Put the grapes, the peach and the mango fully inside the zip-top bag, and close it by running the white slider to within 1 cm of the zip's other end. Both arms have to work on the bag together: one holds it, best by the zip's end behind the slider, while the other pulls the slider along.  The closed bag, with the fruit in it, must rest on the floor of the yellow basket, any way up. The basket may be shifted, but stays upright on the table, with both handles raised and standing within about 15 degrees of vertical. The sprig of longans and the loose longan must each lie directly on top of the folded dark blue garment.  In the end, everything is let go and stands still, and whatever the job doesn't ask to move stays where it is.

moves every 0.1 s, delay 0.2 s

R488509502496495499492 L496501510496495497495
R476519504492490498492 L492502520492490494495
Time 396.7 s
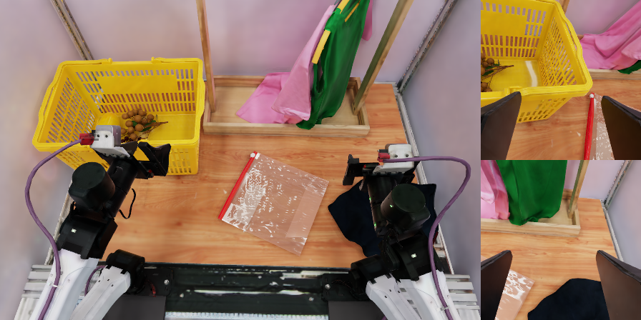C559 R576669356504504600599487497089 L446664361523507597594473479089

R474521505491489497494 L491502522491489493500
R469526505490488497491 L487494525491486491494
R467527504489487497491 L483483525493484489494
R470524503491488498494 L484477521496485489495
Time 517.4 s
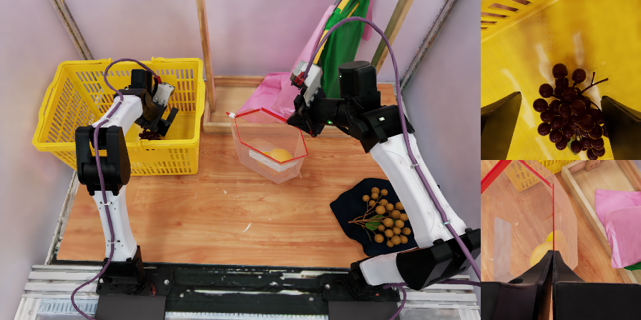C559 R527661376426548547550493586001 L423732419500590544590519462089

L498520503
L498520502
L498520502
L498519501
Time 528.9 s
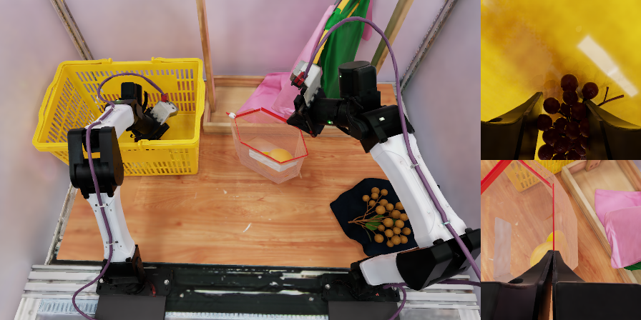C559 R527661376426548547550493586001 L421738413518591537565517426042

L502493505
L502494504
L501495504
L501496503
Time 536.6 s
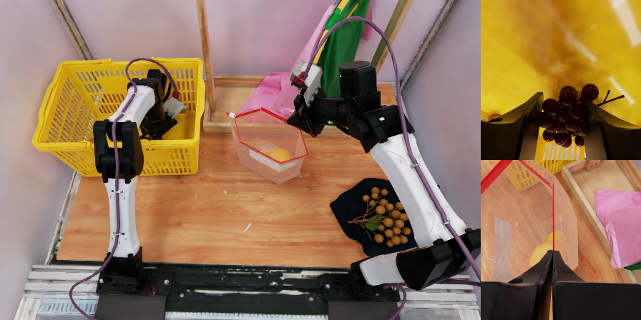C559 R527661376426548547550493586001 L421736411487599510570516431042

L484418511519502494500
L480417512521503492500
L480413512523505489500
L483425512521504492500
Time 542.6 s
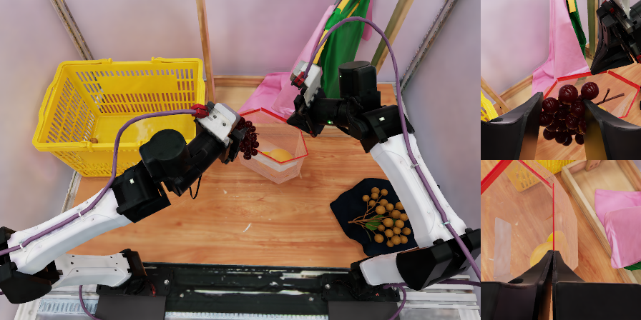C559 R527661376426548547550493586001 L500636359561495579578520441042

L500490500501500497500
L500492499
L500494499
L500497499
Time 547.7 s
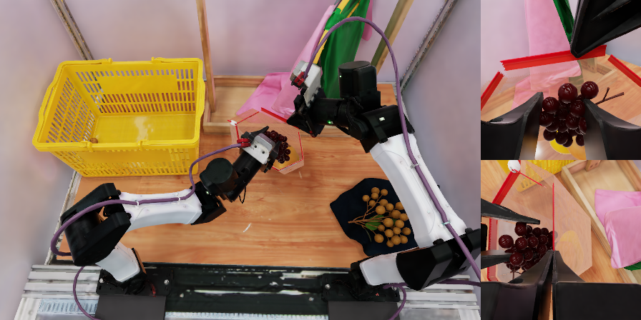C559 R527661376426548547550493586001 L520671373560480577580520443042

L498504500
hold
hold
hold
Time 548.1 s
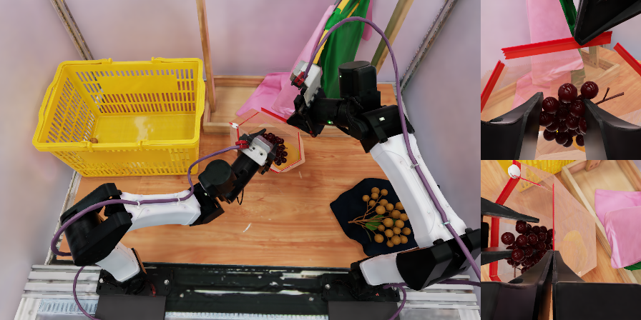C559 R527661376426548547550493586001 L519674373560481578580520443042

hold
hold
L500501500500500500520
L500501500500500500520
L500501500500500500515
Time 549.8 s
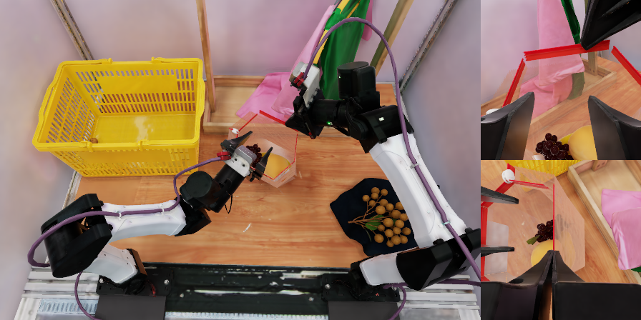C559 R527662375425549546550495586001 L509668364560473575580519443061

R499499501 L472501503489504521500
R498498500 L472509510485504526495
R498498499 L475508510483506527495
R498498500 L477505506481508526494
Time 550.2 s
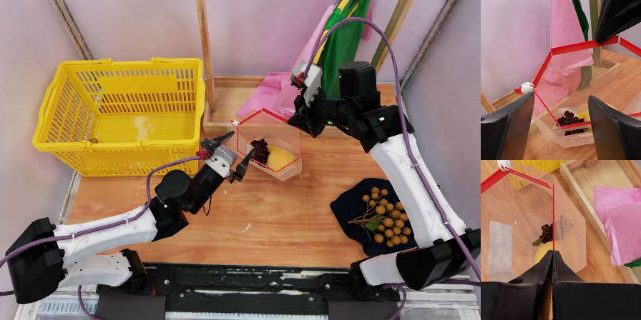C559 R528662376427549547551494586001 L500665364562482576578524442060

R497498499 L475506504481508525500
R498498499 L472507503481508525495
R498498499 L468506503481509525500
R498499499 L465505506484509525500
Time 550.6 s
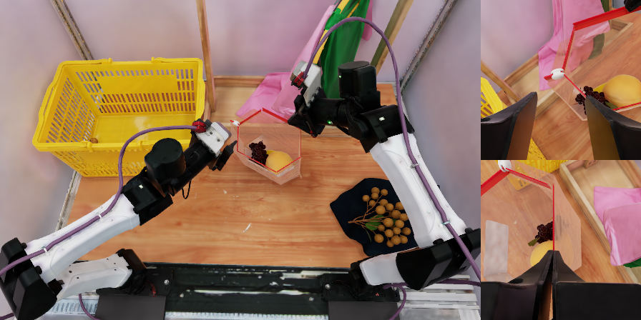C559 R528661376427549548551493586001 L491665369564509576571531437054

R498500499 L464506508485509524500
R498502498 L470508504488510520500
R499502498 L470505505490510518500
R499501498 L469500506492510517500
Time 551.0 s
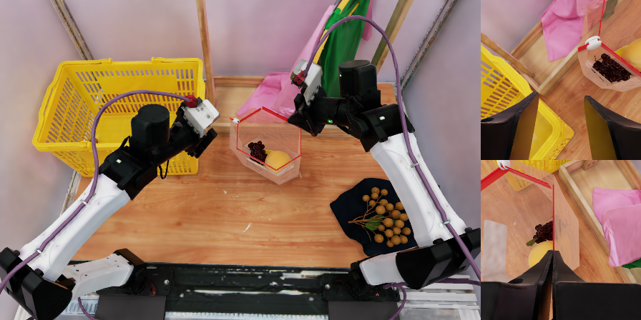C559 R527661376427549548551493586001 L478666376560534572563535431051

L465495511493510516500
L476492506496509512500
L476493505496510512500
L475494505496510512500
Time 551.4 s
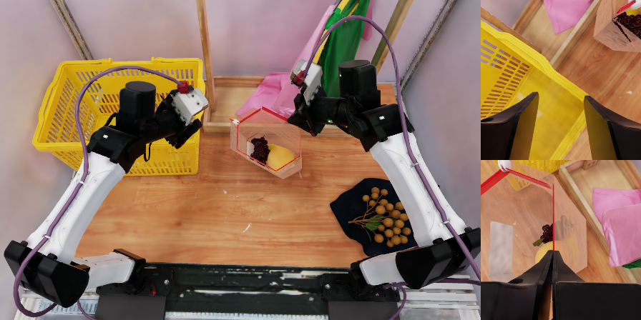C559 R527661376427549548551493586001 L467668381556550566556537426051

L468490512495510514500
L473491509497507511500
L474493507496508511500
L474495505495509512500
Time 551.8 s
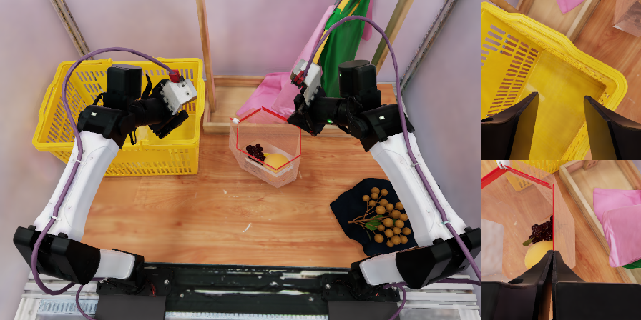C559 R527661376427549548551493586001 L455668388550561561548539421051

L467491511495509513500
L473492508496507510500
L474496505495508511500
L474496504494508512500
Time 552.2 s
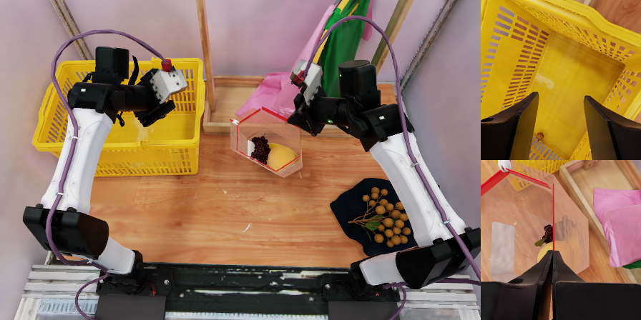C559 R527661376427549548551493586001 L447668393545569557542540418051

L466492510495508514500
L473495506495506511500
L470501502493505513500
L469503500493505515500
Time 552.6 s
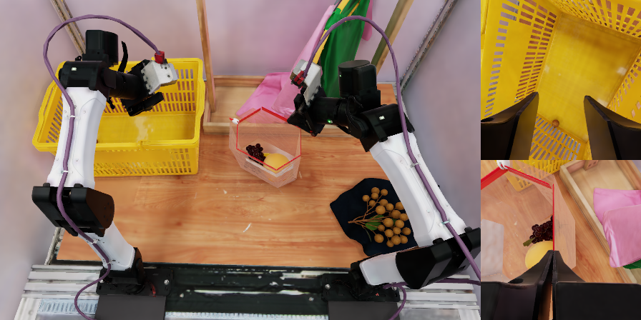C559 R527661376427549547551493586001 L438668399540576552534541415051

L466500503494504516500
L460507503494503519500
L459512501493503521500
L466510498494503518500
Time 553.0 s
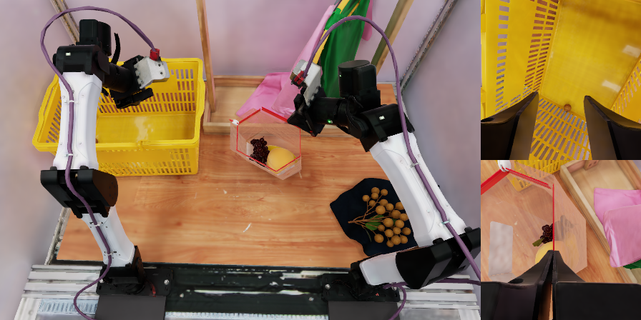C559 R527661376426549547551493586001 L427670404529584546525540412051

L464509500495502519500
L461509502495501521500
L466505502496501518500
L463507504495501520500
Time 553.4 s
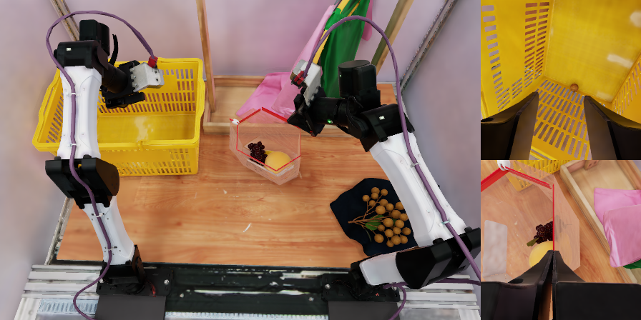C559 R527661376427549547551494586001 L419676406516590541518538409051

L460508505494501521500
L465505503494501519500
L462507504493501520500
L460508504492501521500
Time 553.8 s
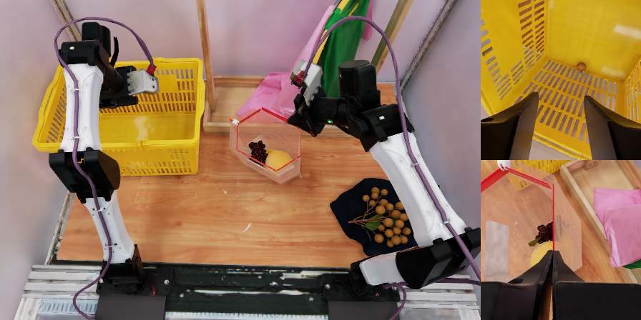C559 R527661376427549547551494586001 L409681409500593536511536407051

L465504501493501518500
L465510501494501516500
L465514501495501515500
L469514501497501512500
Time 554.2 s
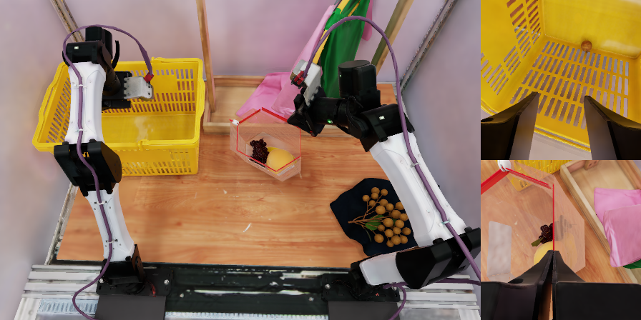C559 R527661376427549547551494586001 L399687411485595529505530405051

L471520499498501510500
L474520500501501507500
L475522500502502506500
L476518501505502505500
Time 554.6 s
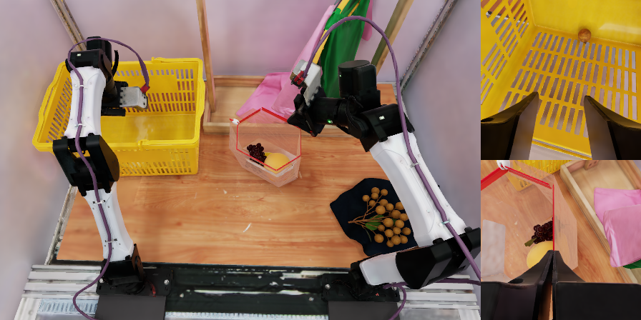C559 R527661376427549547551494586001 L390700411476595521503522403051

L476514503507502504500
L479511503507502504500
L483502505507502503500
L486500505507502503500
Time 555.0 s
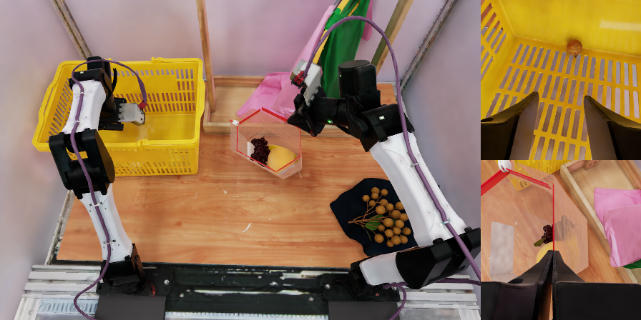C559 R527661376427549547551494586001 L385712410474595519502521402051

L489498504506502502500
L490501501504502502500
L491498500504502501500
L492496500503502501500
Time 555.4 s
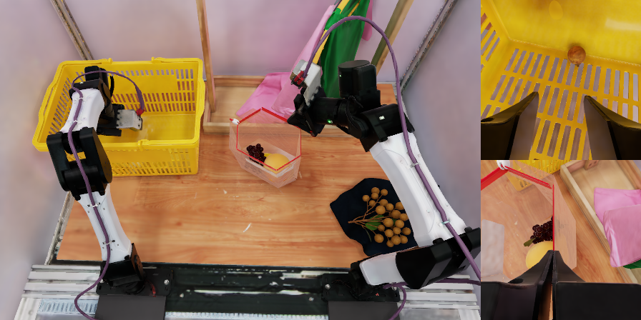C559 R527661376427549547551494586001 L381719411473594522502524403051

L494496500503501501500
L495495500
L496496499
L495497497
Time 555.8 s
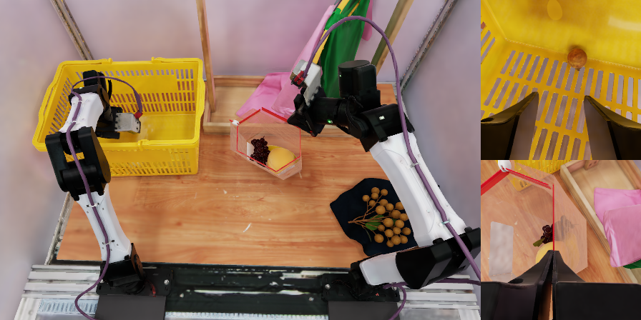C559 R527661376427549547551494586001 L378722411472593524502526403051

L495499497
L496497496
L498495497
L499494497
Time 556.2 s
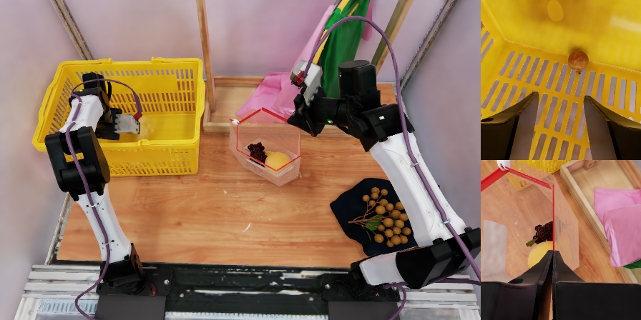C559 R527661376427549547551494586001 L377724411471592525502527404051

L500494497
L500494496
L500494496
L500494496
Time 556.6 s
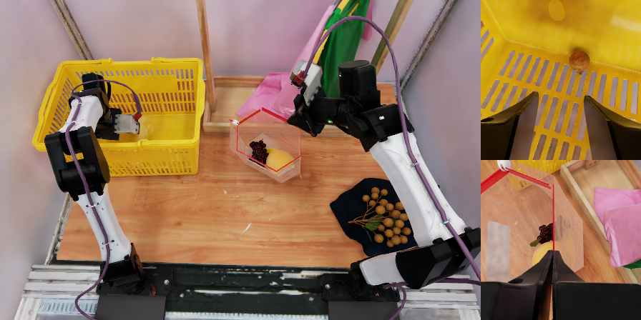C559 R527661376427549547551494586001 L377724412471592526501528404051

L500494496
L501494496
L501494497
L501494499
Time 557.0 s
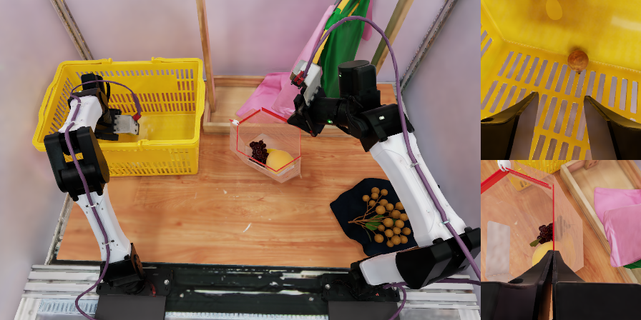C559 R527661376427549547551494586001 L376724411472593525501526404051

L500495500
L500498500
hold
hold
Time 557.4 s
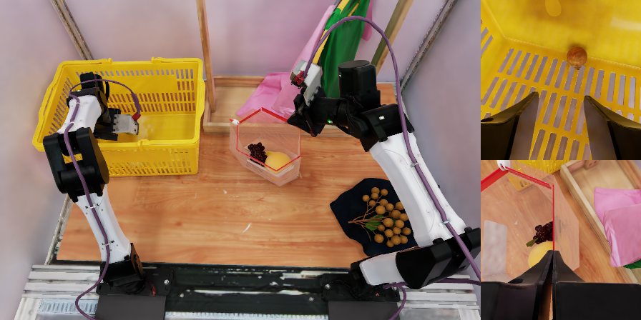C559 R527661376427549547551494586001 L377722411472593525501527404051

hold
hold
hold
hold
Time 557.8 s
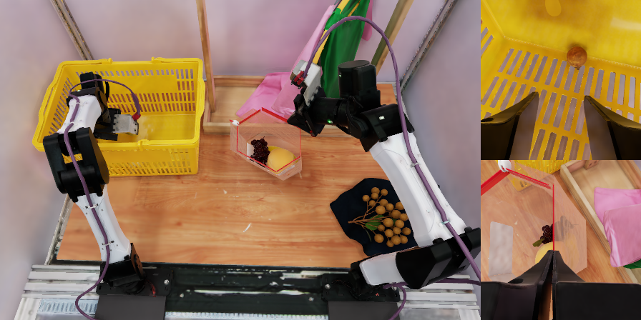C559 R527661376427549547551494586001 L377722411472593525501527404051

hold
hold
hold
hold
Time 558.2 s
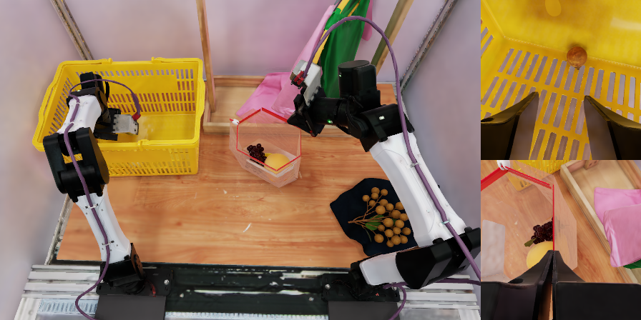C559 R527661376427549547551494586001 L377722411472593525501527404051

hold
hold
hold
hold
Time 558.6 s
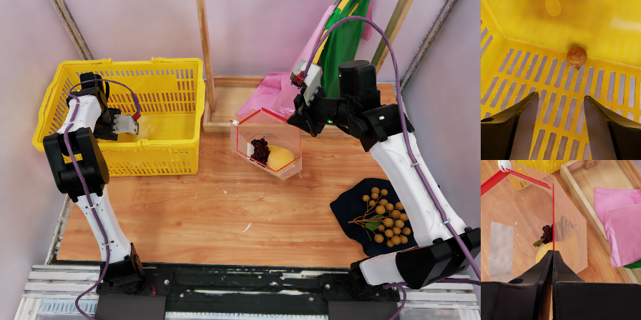C559 R527661376427549547551494586001 L377722411472593525501527404051

hold
hold
hold
hold
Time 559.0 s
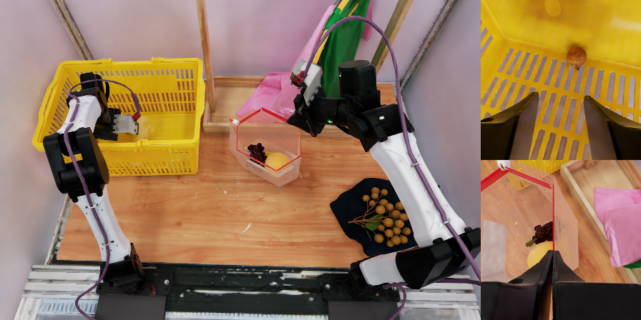C559 R527661376427549547551494586001 L377722411472593525501527404051

hold
hold
hold
hold
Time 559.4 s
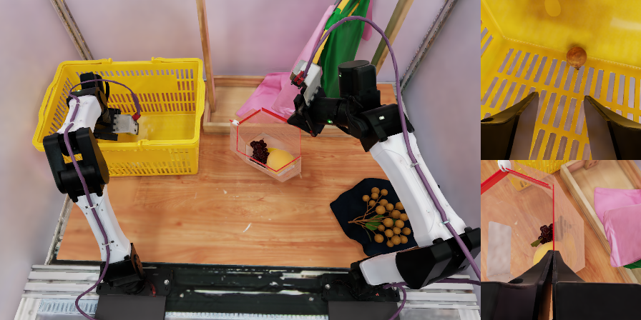C559 R527661376427549547551494586001 L377722411472593525501527404051

hold
hold
hold
hold
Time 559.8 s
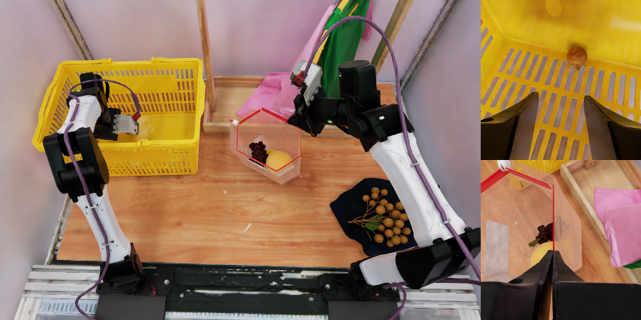C559 R527661376427549547551494586001 L377722411472592526501527404051

hold
hold
hold
hold
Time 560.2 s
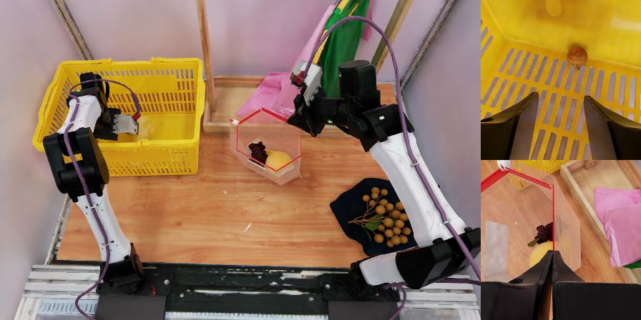C559 R527661376427549547551494586001 L377722411472592526501527404051

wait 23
L497510499492500497500
L494520499484500495500
L491529499477500493500
L491533496475501493500
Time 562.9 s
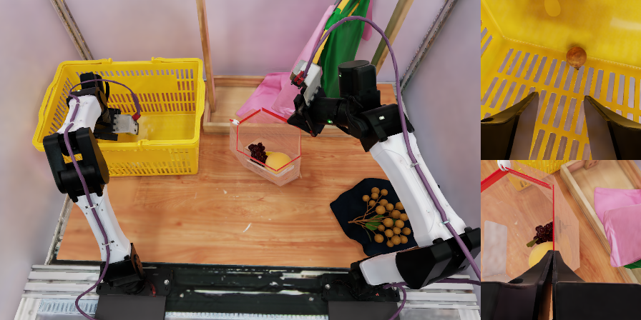C559 R527661376427549547551494586001 L376723411472593524501525403051

L496528488478501493500
L500522485483502494500
L501514487488502496500
L500512492491502497500
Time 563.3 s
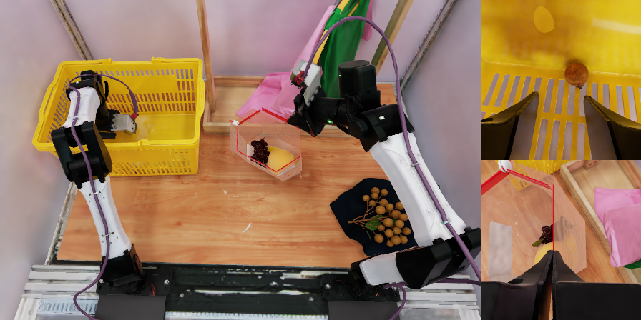C559 R527661376427549547551494586001 L373733412477597505503506400051

L500511496493501498500
L499512498495501498500
L499512498496501498500
L498511498497501499500
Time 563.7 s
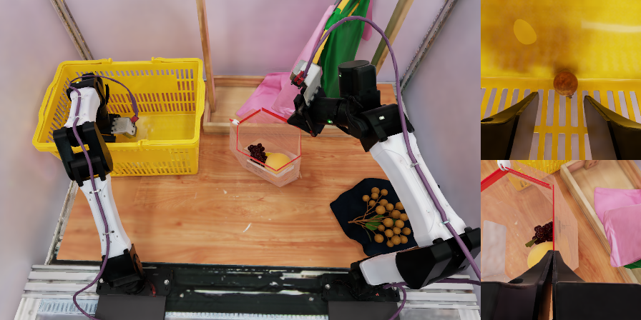C559 R527661376427549547551494586001 L373735411479598500502500400051

L498513498
L498514499
L499514498497501499500
L500514496496501498500
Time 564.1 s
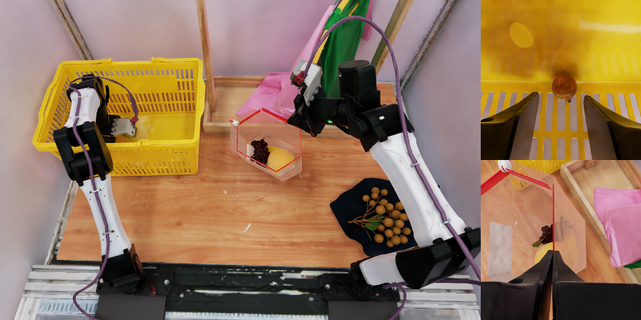C559 R527661376427549547551494586001 L372736411479598500502500400051

L500514495496501498500
L500513495496501498500
L501513495496501498500
L501512495496501498500
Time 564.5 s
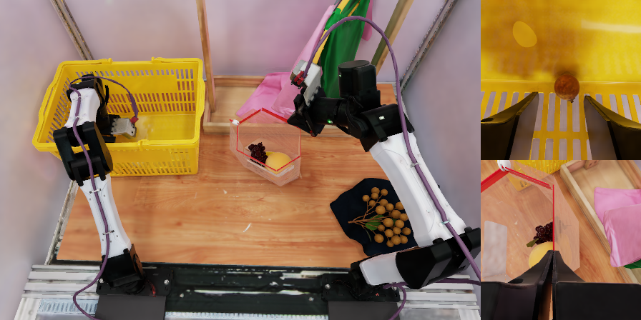C559 R527661376427549547551494586001 L372736411479598501502501400051

L502508497497501499500
L501503498
hold
L501498499
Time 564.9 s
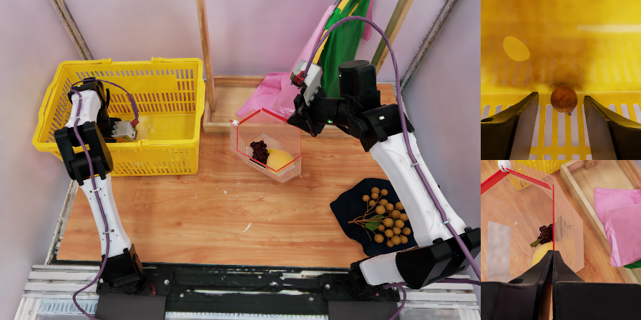C559 R527661376427549547551494586001 L372740410480598498501498400051

L501498499
L501498499
L501498499
L500498499
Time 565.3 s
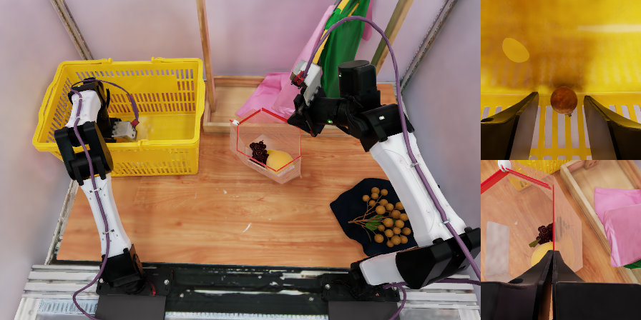C559 R527661376427549547551494586001 L372740410480598498501498400051

L501498500
L500498500
L500498500
L500498500
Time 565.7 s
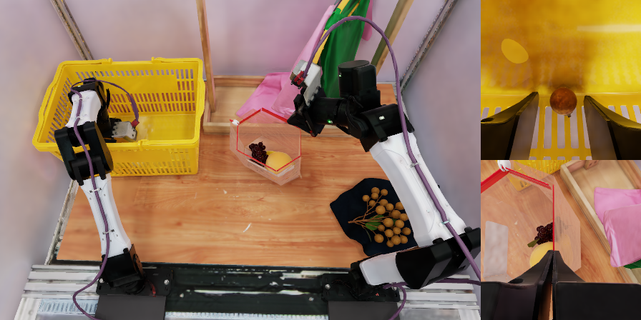C559 R527661376427549547551494586001 L372740410480598497501498400051

L500498501
L500498501
L500498501
L500498501
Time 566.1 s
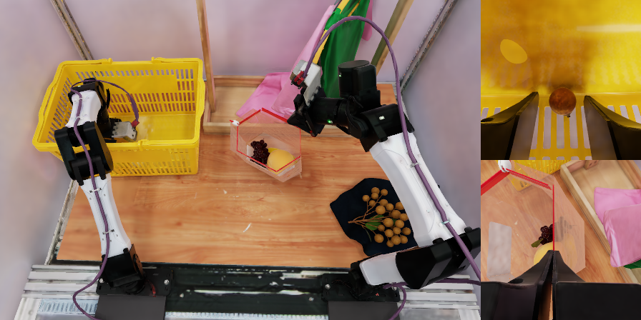C559 R527661376427549547551494586001 L372740410480598497501497400051

L500498501
L500498501
L500498501
L500498501
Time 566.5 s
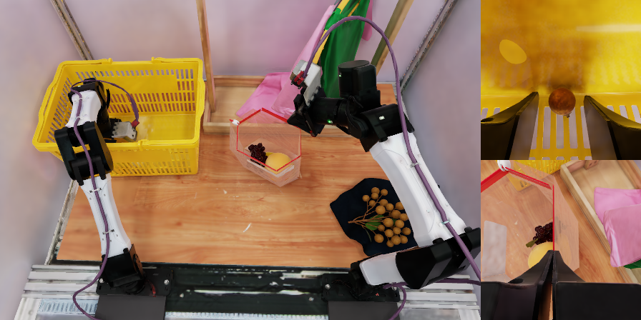C559 R527661376427549547551494586001 L372740410481598497501497400051

L500498501
L500498501
L500498501
L500498501
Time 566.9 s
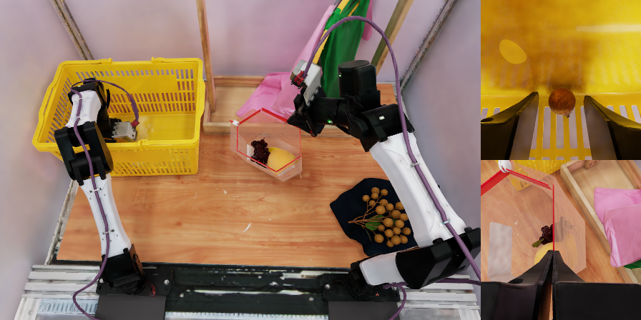C559 R527661376427549547551494586001 L372740410481598497501497400051

L500498501
L500498501
L500498501
L500498501
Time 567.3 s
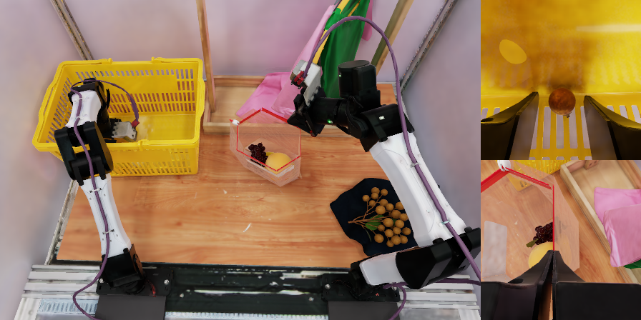C559 R527661376427549547551494586001 L372740410481598497501497400051

hold
hold
hold
L500498501
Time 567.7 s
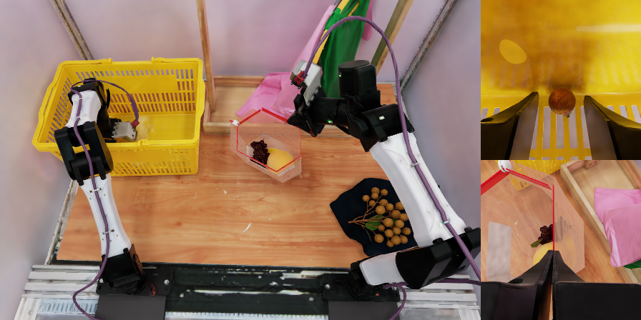C559 R527661376427549547551494586001 L372740410481598497501497400051

hold
hold
hold
hold
